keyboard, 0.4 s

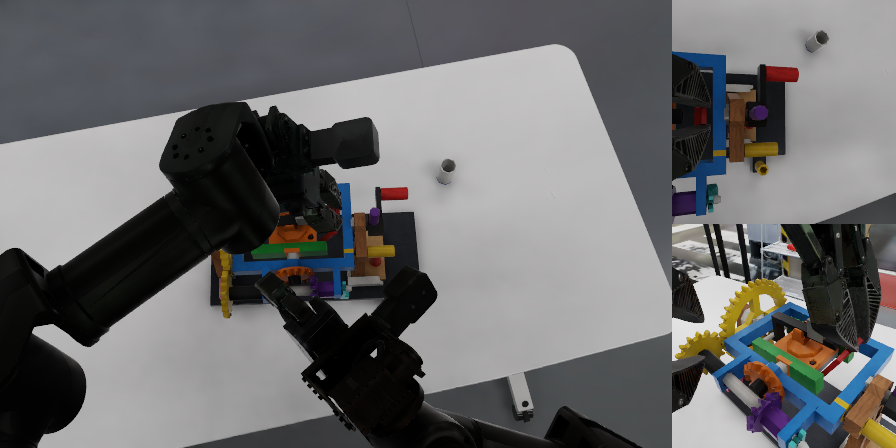R -86 874 247, -51 65 57, 46 76 -45, 30. L -2 895 369, 38 93 3, 3 2 -100, 16. Camera 1099, 0 93 37, 100 0 0

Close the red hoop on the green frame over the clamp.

L> a9 r2 s1 l3 x16
